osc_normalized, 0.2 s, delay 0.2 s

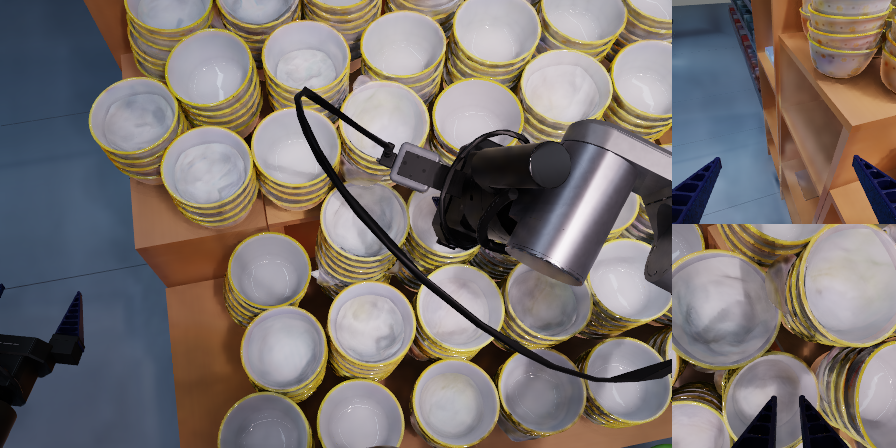R 438 -219 329, 50 20 -84, 79 -51 34, 19. L 432 308 236, 91 -28 -30, -29 -96 2, 103. Camera 131 -30 1023, 38 -7 -92, -19 -98 0

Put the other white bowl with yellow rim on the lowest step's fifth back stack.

[-0.147, 0.298, -0.086, 0.032, 0.013, -0.042, 0.61, 0.000, 0.000, 0.000, 0.000, 0.000, 0.000, -1.00]
